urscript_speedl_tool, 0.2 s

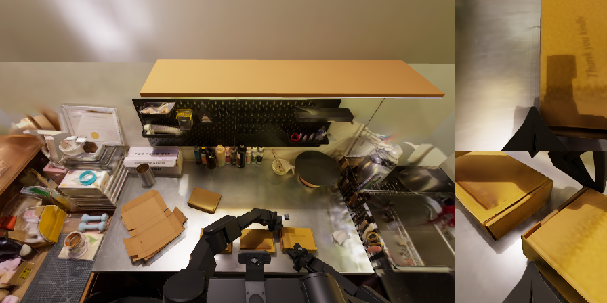R 326 1199 367, -58 57 59, 73 4 68, 0. L 315 1190 512, 70 72 2, -1 4 -100, 0. Camera 1235, 0 73 68, 100 0 0

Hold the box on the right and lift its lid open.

speedl(in_tool([0.085, 0.009, -0.046, 0.07, -0.02, 0.03]), a=5) # right
rq_move(255) # right
speedl(in_tool([-0.011, 0.002, 0.006, 0.01, 0.01, -0.01]), a=5) # left
rq_move(255) # left
